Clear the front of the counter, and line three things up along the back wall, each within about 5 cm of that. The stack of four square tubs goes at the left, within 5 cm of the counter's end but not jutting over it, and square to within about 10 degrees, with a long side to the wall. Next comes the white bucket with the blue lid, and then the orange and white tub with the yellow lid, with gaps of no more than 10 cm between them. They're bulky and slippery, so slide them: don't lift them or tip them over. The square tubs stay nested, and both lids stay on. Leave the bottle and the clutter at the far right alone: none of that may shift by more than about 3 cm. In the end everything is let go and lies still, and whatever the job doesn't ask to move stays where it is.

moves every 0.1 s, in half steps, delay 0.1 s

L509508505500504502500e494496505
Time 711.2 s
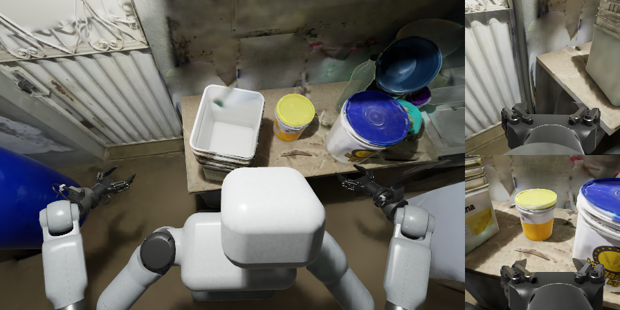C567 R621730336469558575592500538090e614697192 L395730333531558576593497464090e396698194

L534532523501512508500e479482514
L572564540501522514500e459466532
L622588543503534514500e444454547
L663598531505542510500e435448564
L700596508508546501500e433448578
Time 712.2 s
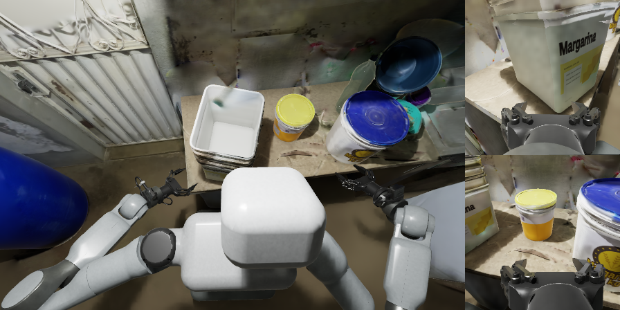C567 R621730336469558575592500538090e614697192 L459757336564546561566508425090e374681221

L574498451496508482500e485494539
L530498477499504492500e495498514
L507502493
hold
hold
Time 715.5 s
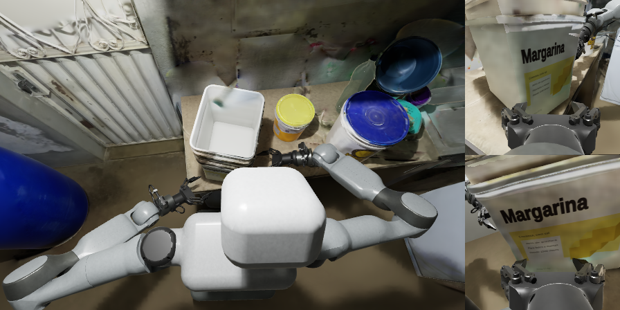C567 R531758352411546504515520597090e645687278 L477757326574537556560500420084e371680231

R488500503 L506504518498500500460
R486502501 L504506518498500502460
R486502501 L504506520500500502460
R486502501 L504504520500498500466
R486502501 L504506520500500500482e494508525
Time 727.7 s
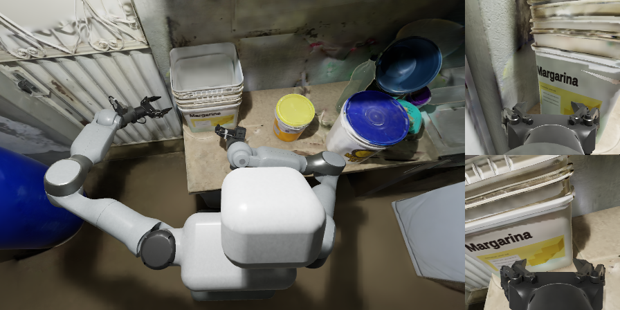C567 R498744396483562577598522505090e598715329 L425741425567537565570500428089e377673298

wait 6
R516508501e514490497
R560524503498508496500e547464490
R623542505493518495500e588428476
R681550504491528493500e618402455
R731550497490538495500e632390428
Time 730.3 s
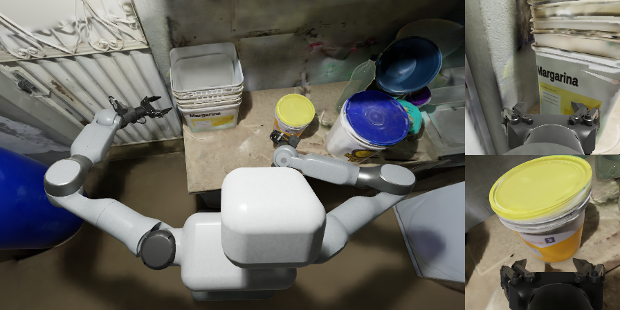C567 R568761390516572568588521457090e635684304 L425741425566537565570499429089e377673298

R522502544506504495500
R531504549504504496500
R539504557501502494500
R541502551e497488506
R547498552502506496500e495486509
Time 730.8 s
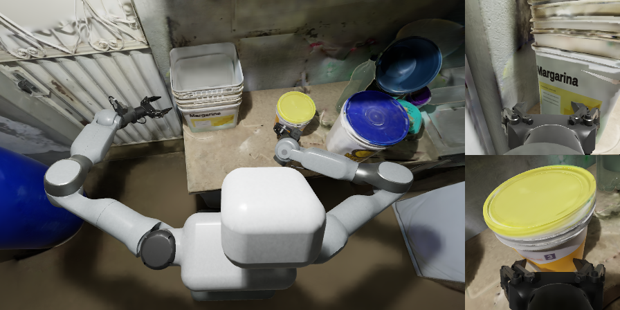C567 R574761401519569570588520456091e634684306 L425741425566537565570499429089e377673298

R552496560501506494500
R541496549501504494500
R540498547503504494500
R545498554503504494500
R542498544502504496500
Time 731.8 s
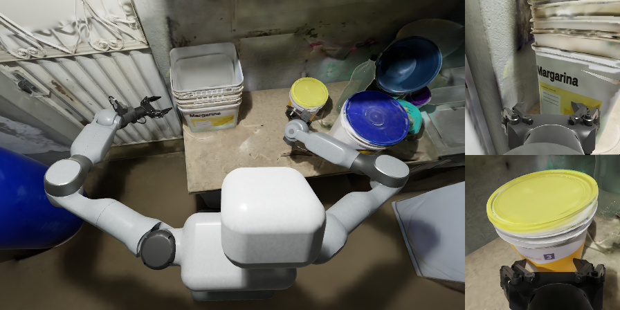C567 R592761423528566570587514452091e632682310 L425741425566537565570499429089e377673298

R540498547
R542500544502504496500
R547502550499502494500
R542500540499504494500
R542500542501504494500
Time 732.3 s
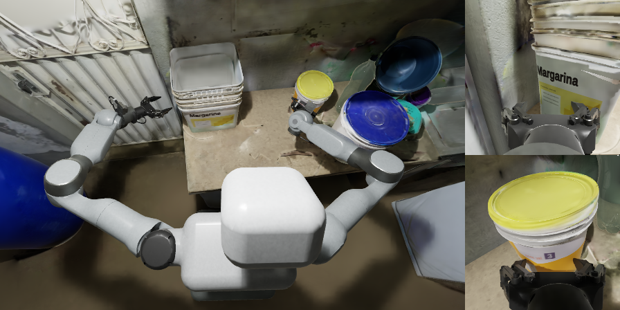C567 R601761434531564570587512451091e629682313 L425741425566537565570499429089e377673298

R545502552501504494500
R542502542
R542502540500504496500
R545502550499502494500
R540502541501504494500
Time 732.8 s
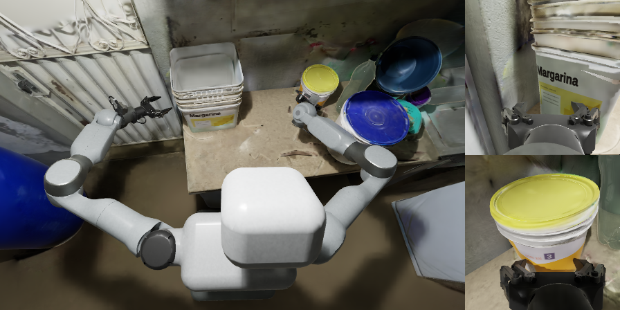C567 R610761446535562570586509450091e625683317 L424741425566537565570499429089e377673298

R505476486503494486500
R472450438504484476500
R461428423506478473500
R465422425508478475500
R477416428508478473500
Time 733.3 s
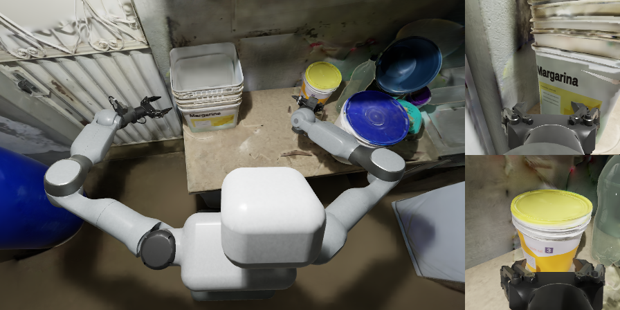C567 R608750438537553576591495459090e629679312 L424741425566537565570499429089e377673298

R482414429506478473500
R490408437506480475500
R497404442508480475500
R507400447508482473500
R513400449508482473500
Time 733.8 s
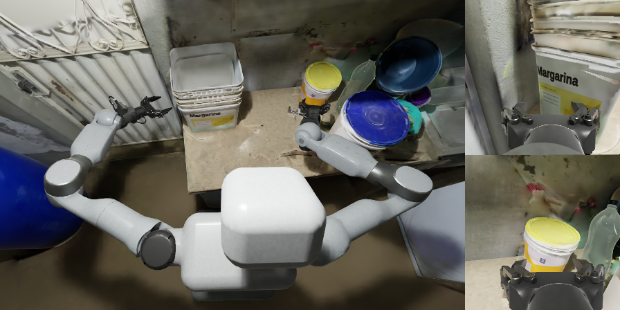C567 R604727423533540586594473477090e640675295 L424741425566537565570499429089e377673298

R520394456508480475500
R526394457508480475500
R530388459510482475500
R528386459510482475500
R522428474507492487500
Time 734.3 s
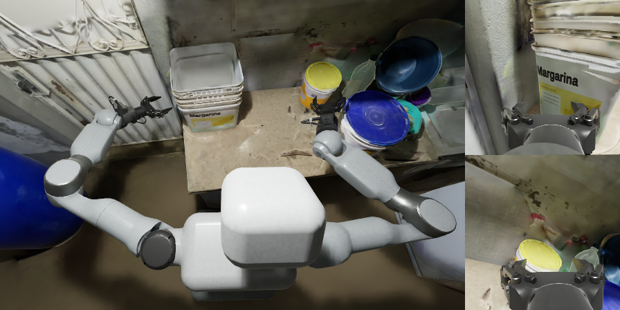C567 R607702412523528593587451493090e647677274 L424741425566537565570499429089e377673298

R517472488
R504496498
hold
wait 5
R504500502e500500498
R511500507502500502500e500502496
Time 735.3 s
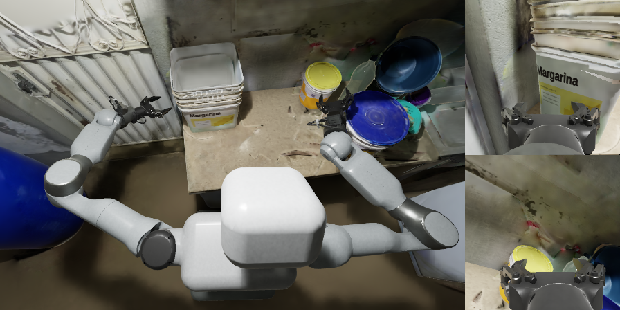C567 R609695410522525594585448493090e648680267 L424741425566537565570499429089e377673298

R526500516504500504500e501506490
R542502522505500506500e501508486
R558502525507500505500e502508480
R575498527509500505500e502508474
R591498524508500501500e501506470
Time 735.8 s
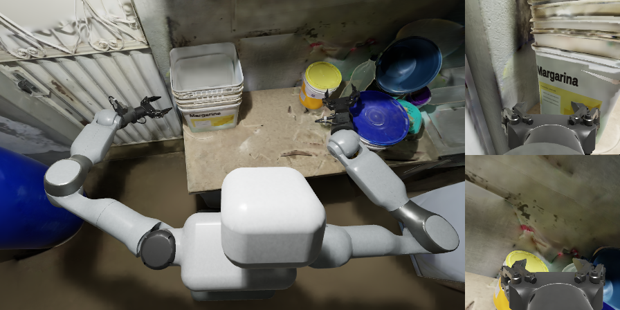C567 R616693415519520596587452492090e648681263 L424741425566537565570499429089e377673298

R604494521510500497500e501500464
R614498514507498493500e501492462
R621502505503496486500e500486458
R628502495500494478500e498478458
R627500485498492474500e496472458
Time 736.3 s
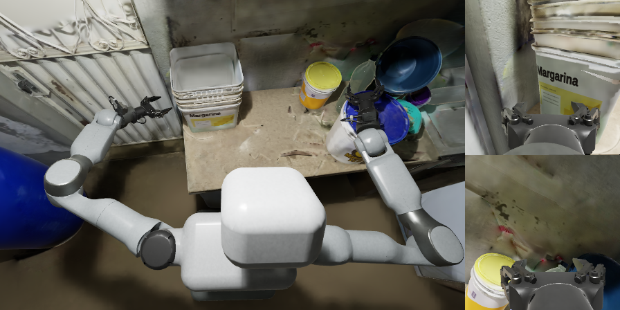C567 R637689419515511598585448493090e648681256 L424741425566537565570499429089e377673298

R624502475493490466500e497464462
R618506467486488461500e495456466
R611512460480486458500e494450472
R602516453476486454500e492444481
R596520447470486453500e491440487
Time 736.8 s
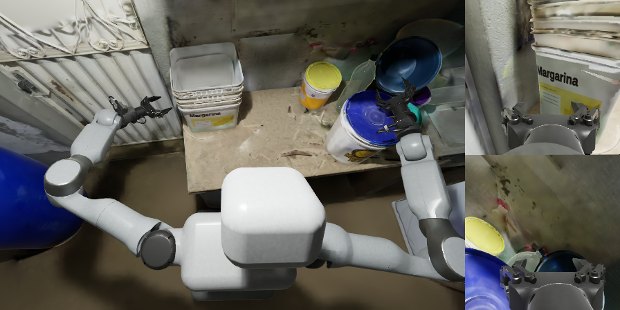C567 R663687414504514599565425508090e647672247 L424741425566537565570499429089e377673298

R587524444464484453500e490438497
R585524440462486455500e488438505
R581524439460488457500e487442511
R573524439458490460500e487446517
R569518444461490463500e488450521
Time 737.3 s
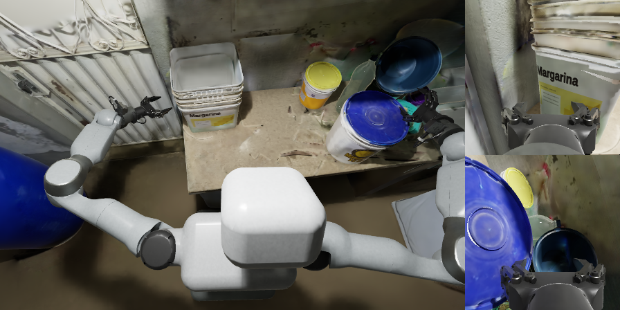C567 R684693398502546589523414545090e644656247 L424741425566537565570499429089e377673298

R559514446463492467500e488456525
R556510453467496471500e490464523
R541506462472496478500e492472521
R532504471479496486500e494480519
R520502482487498491500e495488510
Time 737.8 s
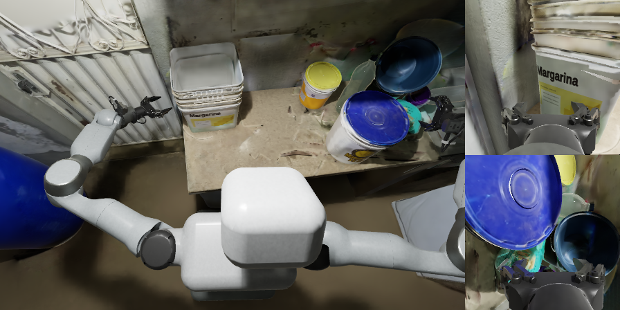C567 R695696387510567573501426567090e642648251 L424741425566537565570499429089e377673298

R511504491495500494500e498494504
R504504496
R502506496
R502504498
hold
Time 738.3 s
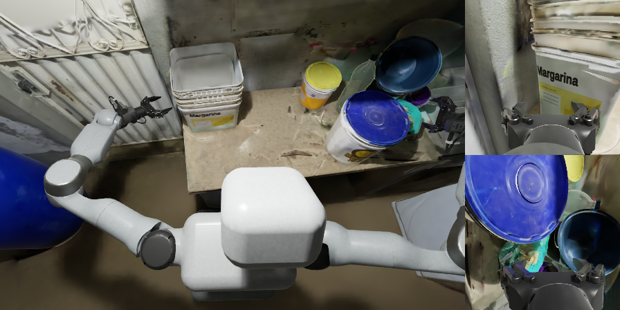C567 R697695385512570570497429571090e642647253 L424741425566537565570499429089e377673298

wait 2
R506514497498502504500e505512506
R516548495495506514500e518544516
R521594490493510529500e531588529
R517642484488512543500e536626541
R500680480485514554500e529650552
R474702474485512558500e517656553
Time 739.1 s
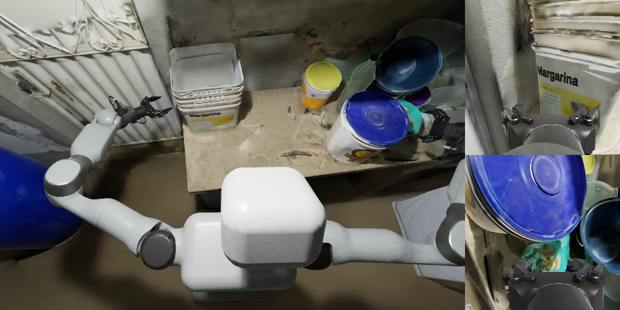C567 R701717381501578563517438577090e646663258 L424741425566537565570499429089e377673298

R447702471483510558500e502646548
R434662480486506549500e492620545
R451604488493504533500e491578529
R477550494497502516500e495536512
R496510502
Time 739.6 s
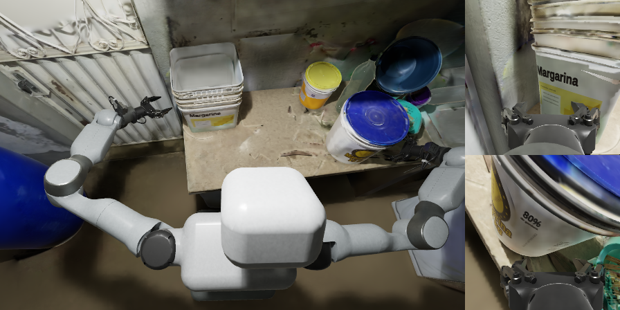C567 R691755374474581553541459582090e647691267 L424741425566537565570499429089e377673298

R500498504
hold
hold
hold
hold
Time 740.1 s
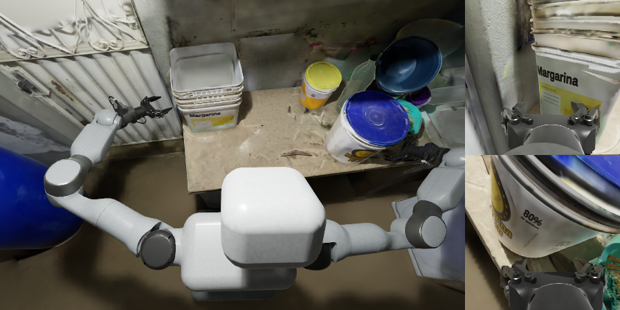C567 R691755374473580553542460581090e646693269 L424741425566537565570499429089e377673298

R491502509500496500500
R482506518500492500500
R474504526502490502500
R472504529502492502500e494510523
R468500527502494502500e501496506
R466498519
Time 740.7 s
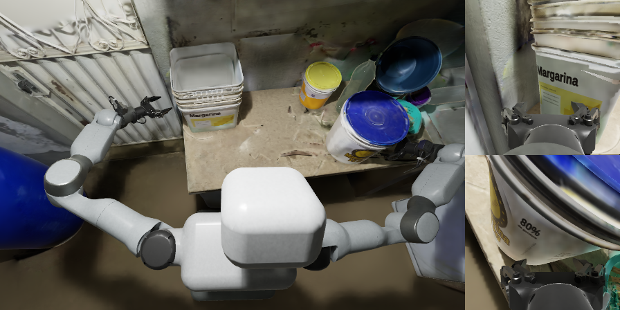C567 R686757378470580552537460584090e645696273 L424741425566537565570499429089e377673298

R457496518500496502500
R449500519500492502500
R442502521502492502500
R436500524502492504500
R433502518500492504500
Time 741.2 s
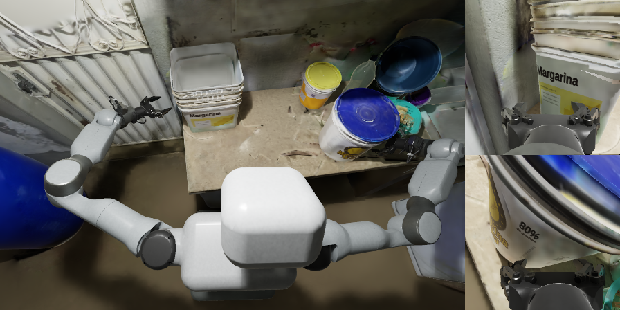C567 R675757384466579552534459585090e646694270 L424741425566537565570499429089e377673298

R434500520500492504500
R433500518500492502500
R431500516500496504500e505474486
R431500512500496504500e507468483
R436502508500494502500
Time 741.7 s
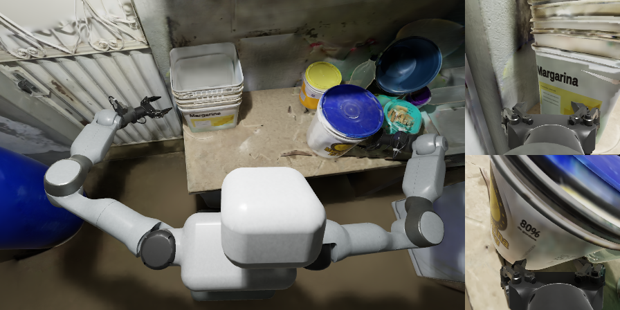C567 R659756389461577551532459585090e647691268 L424741425566537565570499429089e377673298

R432502506499494506500
R428502506497496510500
R426504505495500512500
R424502503495504512500
R452502498497502506500
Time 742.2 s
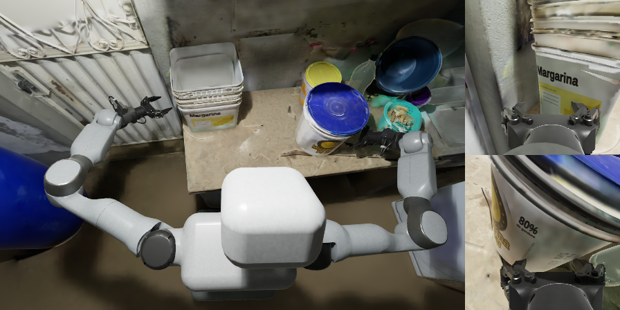C567 R643756391456574550535463586090e647688267 L424741425566537565570499429089e377673298

R461504495495502507500
R458502500495504509500
R450502500497502508500
R468502499
R476502498498500504500
